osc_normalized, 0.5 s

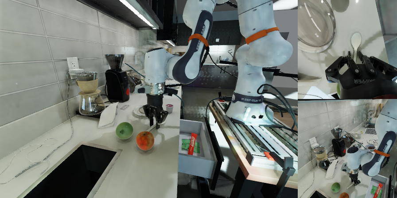R 451 206 12, -1 0 -100, -87 49 1, 36. Camera 358 720 340, 22 -91 -35, -97 -23 0

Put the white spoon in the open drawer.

[-0.001, 0.002, 0.000, 0.003, -0.002, -0.003, 1.00]
